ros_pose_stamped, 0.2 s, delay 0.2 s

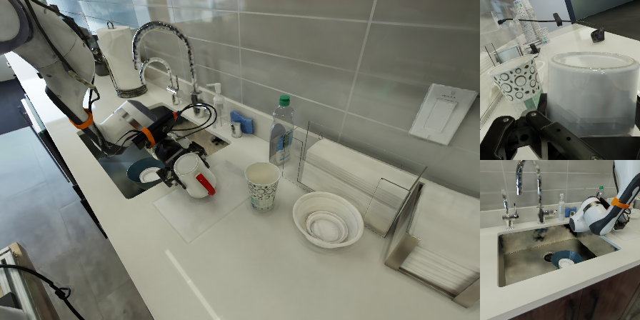R 502 -55 79, -11 -99 -4, -94 12 -32, 81. Camera 237 -467 497, 58 54 -62, 66 -75 -4
pose: {position: {x: 0.5020, y: -0.0554, z: 0.0794}, orientation: {x: 0.389, y: -0.607, z: 0.539, w: 0.436}}
gripper: {position: 0.0806}

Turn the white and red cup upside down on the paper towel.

pose: {position: {x: 0.5071, y: -0.0597, z: 0.0624}, orientation: {x: 0.475, y: -0.523, z: 0.474, w: 0.525}}
gripper: {position: 0.0403}
